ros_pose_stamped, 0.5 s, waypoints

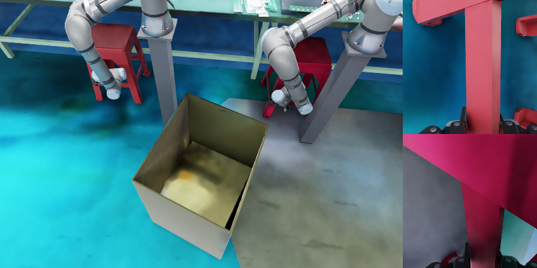R 184 -338 142, 49 -46 -74, 82 -3 57, 26. L 200 914 163, 56 4 -83, 83 1 56, 31. Camera -1091 153 1555, 56 5 -83, 11 -99 1
right_pose: {position: {x: 0.1835, y: -0.3382, z: 0.1425}, orientation: {x: 0.717, y: 0.595, z: 0.044, w: 0.361}}
right_gripper: {position: 0.0259}
left_pose: {position: {x: 0.1997, y: 0.9137, z: 0.1627}, orientation: {x: 0.667, y: 0.686, z: 0.219, w: 0.193}}
left_gripper: {position: 0.0312}

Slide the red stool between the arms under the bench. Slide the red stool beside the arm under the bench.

right_pose: {position: {x: 0.1957, y: -0.3468, z: 0.1425}, orientation: {x: 0.719, y: 0.593, z: 0.043, w: 0.361}}
right_gripper: {position: 0.0004}
left_pose: {position: {x: 0.2092, y: 0.9135, z: 0.1616}, orientation: {x: 0.670, y: 0.682, z: 0.218, w: 0.195}}
left_gripper: {position: 0.0003}
